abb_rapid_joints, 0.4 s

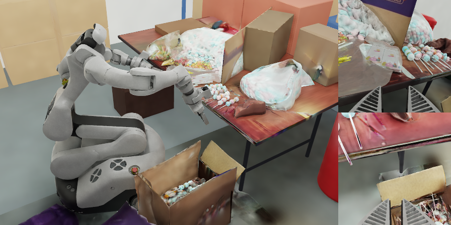R joints 71 -61 -131 -119 139 -30 -43, 552 -174 612, 43 13 -89, 22 -98 -3, 16. L joints 102 5 -42 -160 -47 46 -17, 400 278 662, 91 -25 -33, -17 -95 26, 38. Camera 165 -1605 1674, 11 82 -56, 99 -13 0
T_ROB_R: MoveAbsJ [70.6,-60.6,-130.6,-119.0,139.1,-29.8,-43.4], vmax, fine, tool0;
T_ROB_R: g_MoveTo 16.1;
T_ROB_L: MoveAbsJ [102.0,4.7,-41.7,-159.8,-46.6,46.0,-17.3], vmax, fine, tool0;
T_ROB_L: g_MoveTo 37.8;

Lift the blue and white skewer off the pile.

T_ROB_R: MoveAbsJ [71.4,-56.2,-126.9,-121.6,145.0,-23.3,-47.8], vmax, fine, tool0;
T_ROB_R: g_MoveTo 16.7;
T_ROB_L: MoveAbsJ [92.5,10.9,-46.9,-153.3,-58.0,54.1,-17.5], vmax, fine, tool0;
